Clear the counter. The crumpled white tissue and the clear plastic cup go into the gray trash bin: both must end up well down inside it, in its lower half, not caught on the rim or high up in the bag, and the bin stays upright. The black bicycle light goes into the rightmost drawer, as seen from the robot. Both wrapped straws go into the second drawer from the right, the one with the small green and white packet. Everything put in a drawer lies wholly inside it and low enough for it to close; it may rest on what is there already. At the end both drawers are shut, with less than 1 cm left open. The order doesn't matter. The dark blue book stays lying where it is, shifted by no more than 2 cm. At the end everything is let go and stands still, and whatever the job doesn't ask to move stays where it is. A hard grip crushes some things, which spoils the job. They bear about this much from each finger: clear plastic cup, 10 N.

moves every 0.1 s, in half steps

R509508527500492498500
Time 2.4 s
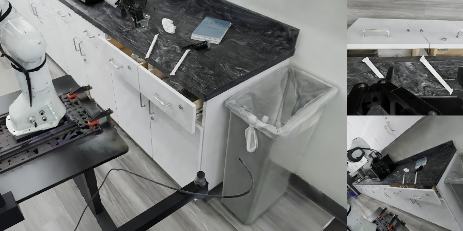C540 R456633549505598521434488574087e361532470

R519518556499482494500
R536532605499468490500
R549544643498458486500
R560554670498450484500
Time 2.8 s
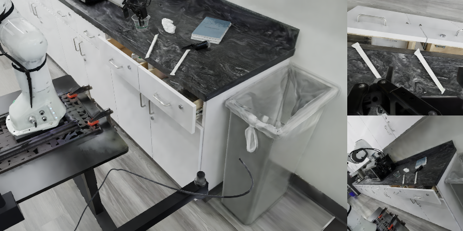C540 R459636561508597521423493564087e368531476

R567560684498448484500
R572562685498446484500
R574560685498446486500
R574556685498446484500
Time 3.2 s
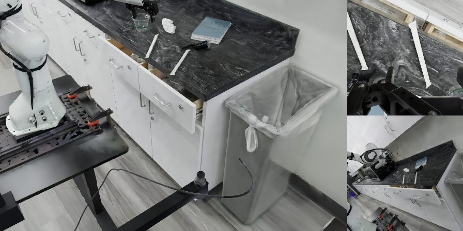C540 R467646586511597522409501541087e385532495

R572552685498448484500
R572552685498448482500
R572550685496448480500
R575552683494446479500
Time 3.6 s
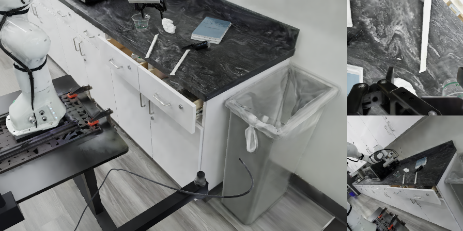C540 R474654611512596524402508516087e399541514

R575552683494446479500
R575550677494448479500
R572550671494450479500
R560540640494460483500
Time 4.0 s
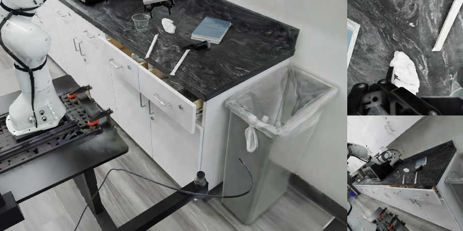C540 R483662635515596525402518490087e409554529

R551530615494466487500
R540516582495476489500
R533504561495482491500
R524496537495488493500
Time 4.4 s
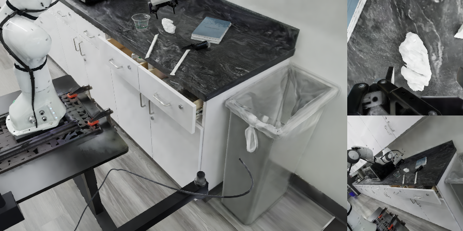C540 R487666647516595526405522479087e414565537

R515492522497492494500
R511490511498496496500
R507492505
R506492503
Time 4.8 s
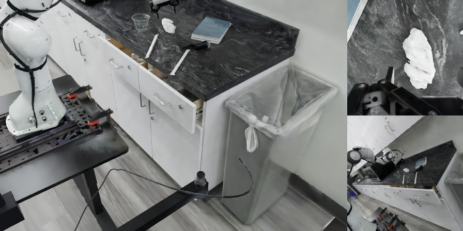C540 R488666648517595526405523478087e414567538

R506492503
R504494504
R502496504
hold
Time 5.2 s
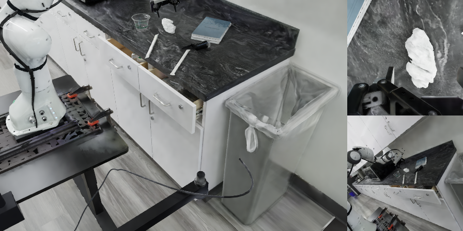C540 R489665649518595525406524477087e414567538

hold
hold
hold
hold
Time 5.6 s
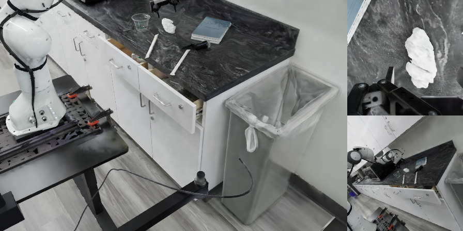C540 R489665649518595525406524476087e414568539

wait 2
R500500500502514504500
R500500500505528507500
R498500502510552515500
R498502502514570519500
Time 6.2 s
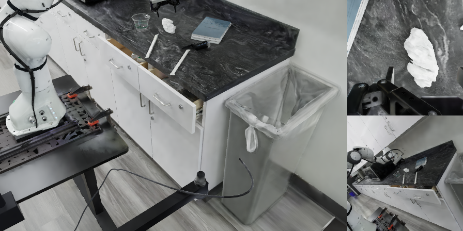C540 R489665649518595525403521490087e414568539

R496504502517582522500
R494504505519588524500
R493504507519590526500
R495502507521592526500
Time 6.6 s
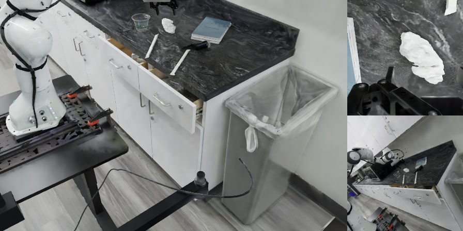C540 R488666649518595524406510533087e411568541

R497502506521592526500
R499502506521592526500
R501502506521592526500
R501504506521592526500
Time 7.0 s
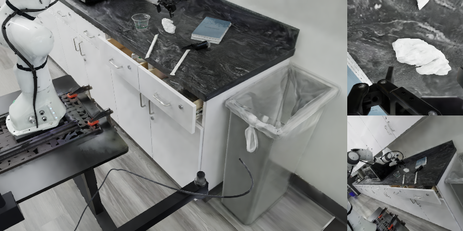C540 R487666650518595524430495571087e409568543

R501504506521592526500
R501504506521592526500
R501502506521592526500
R501502506521592526500
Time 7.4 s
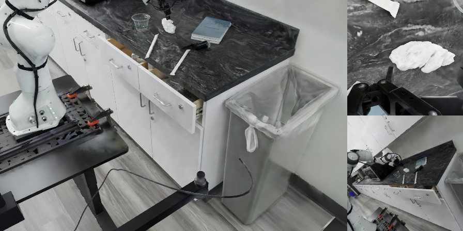C540 R487667650518595525468482593087e406569545

R501502506521592526500
R500502504521592526500
R502502504521592526500
R502502504521592526500
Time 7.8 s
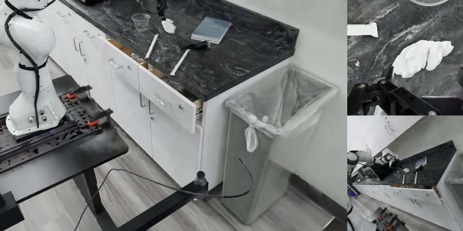C540 R486667651518595525514472595087e404570546

R502500502521592526500
R502500502521592526500
R504502502521592526500
R504502502521592526500
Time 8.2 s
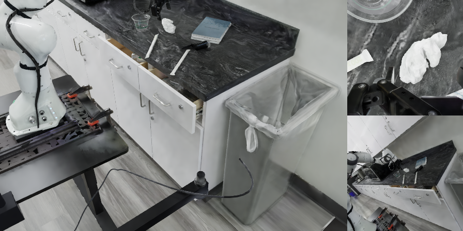C540 R485667652519595526557468576087e401571548

R511528507517572522500
R516554514514554517500
R522572520509534511500
R529582521507522505500
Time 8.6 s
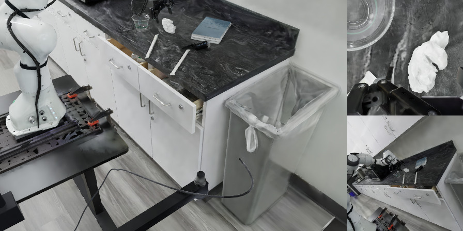C540 R485674653517595525575471559087e401575551

R533570522506514501500
R533554520508510501500
R530532519508508501500
R528516515508508501500
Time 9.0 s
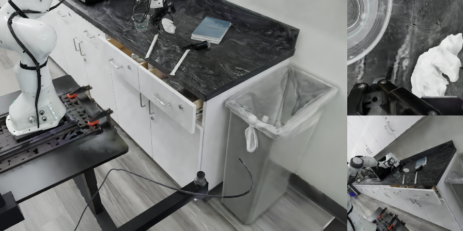C540 R487684655518595524576471558087e403583554

R523504511510508503460
R517500506508510503460
R515498504508510503460
R512498503508508503460
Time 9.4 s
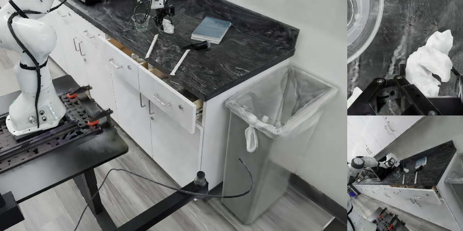C540 R488684657519595524576470558054e404585554

R512498503508508503460
R512502499507508505460
R512500499506506503460
R512500499504504502460
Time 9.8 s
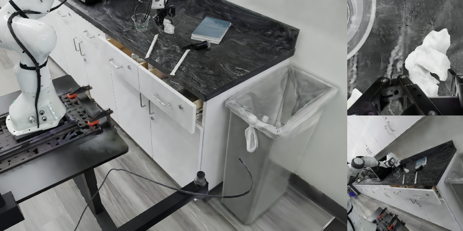C540 R489684657518595526578470555050e404585554

R508500499
hold
hold
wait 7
R493472495
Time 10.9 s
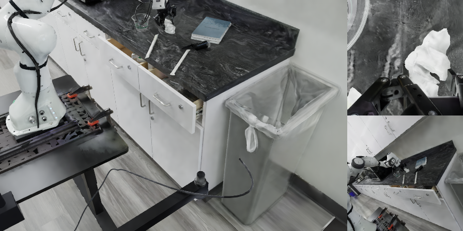C540 R490684656518595527579470554050e404585554

R488444487
R486396467500498498490
R484354446498494496490
R505350401491482491490
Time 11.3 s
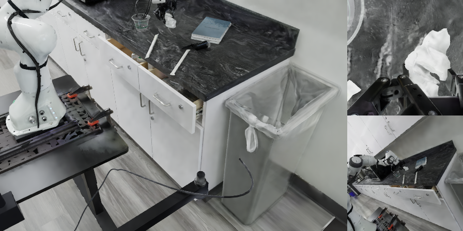C540 R491672657520593530576466555050e403579552

R524362362484472486490
R553412331477460478490
R572454317473454473490
R586486319473450471490
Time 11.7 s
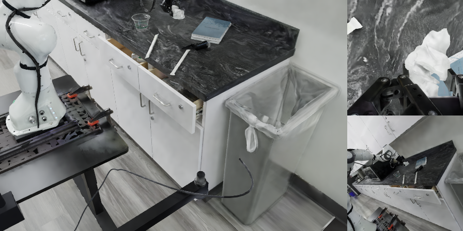C540 R502658639526593528560462571050e403565544

R593500324472448469490
R593502332470446469490
R590498341470444469490
R587492347471444471490
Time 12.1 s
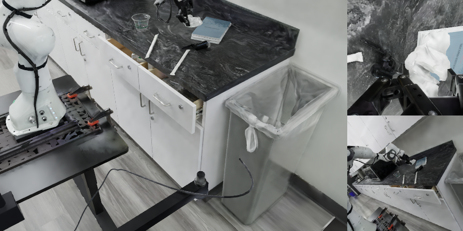C540 R520660615535591523532465588050e408561537

R584488351471444471490
R584486353469444471490
R584486355467446472490
R584488357465446472490
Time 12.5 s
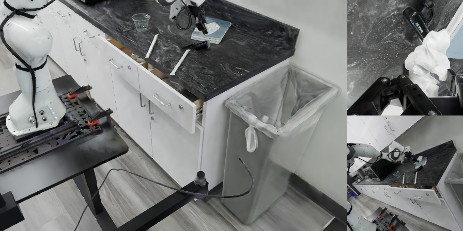C540 R538660594544588520502477597050e416560530

R585488359465446474490
R585488361465446474490
R589490363463446474490
R591490365461448474490
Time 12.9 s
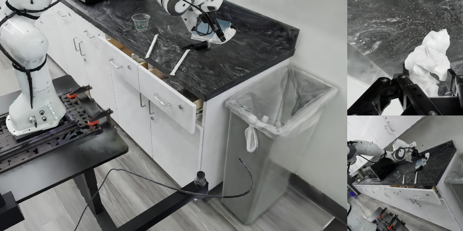C540 R554660573552584517474496597050e424561522

R594494368461448474490
R600502374461452474490
R609510379463454472490
R616526386467460472490
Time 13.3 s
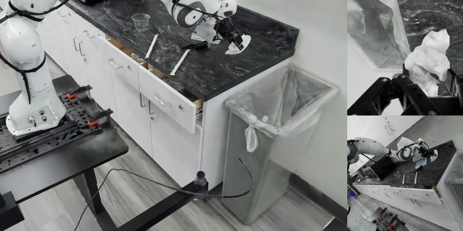C540 R569660551559580514454518587050e433564512

R621540394469466471490
R624562405477474472490
R627574415481482474490
R623582430489488475490
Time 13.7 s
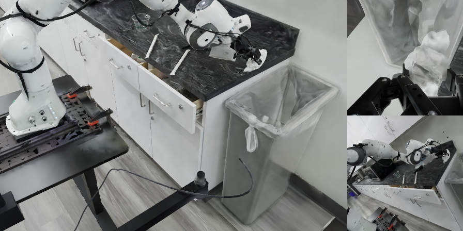C540 R586670533567573512448534578050e444577504

R620584438493492475490
R600570458496494478490
R585552470498494482490
R563528487498494486490
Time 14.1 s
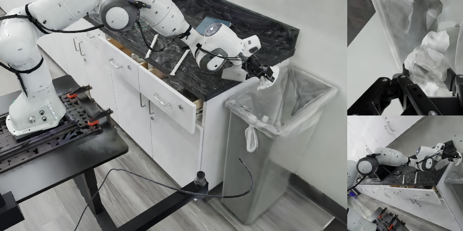C540 R598683524573568511451540577050e452596500

R550510496499494488490
R534494502499496492490
R521486508499496494490
R513484511498496496490
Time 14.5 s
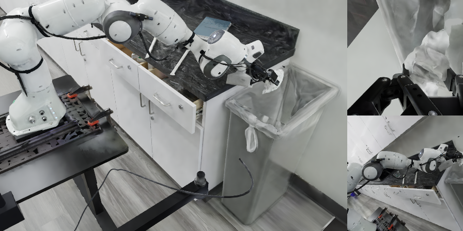C540 R603685522575565511452542577050e453605498

R507484509
R505486509
R503490508
R501494506
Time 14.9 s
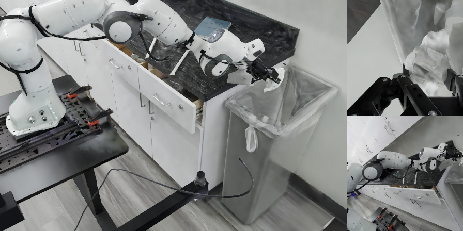C540 R603683523576564512451543576050e453605498

R500496504
hold
hold
hold
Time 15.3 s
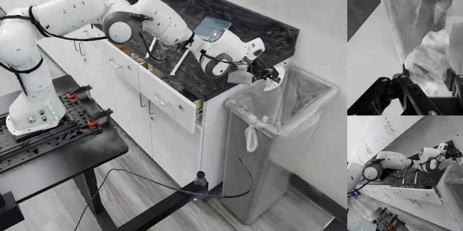C540 R604683524576564512451543576050e453605498

hold
hold
hold
hold
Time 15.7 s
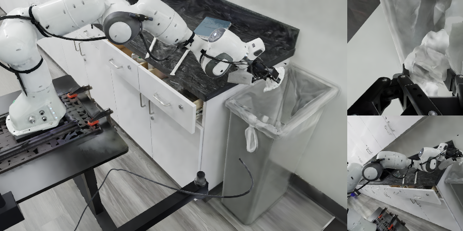C540 R603683524575564512451543576050e453605498

R498500500500500500538
R498500500500500500538
R498498500500500500538
R498498500500500500530
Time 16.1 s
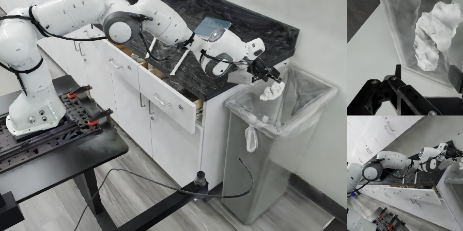C540 R603683524575564512451543576074e453605498

R498498500500500500519
R498498500500500500507
R477480511501498508500
R454462521500498516500
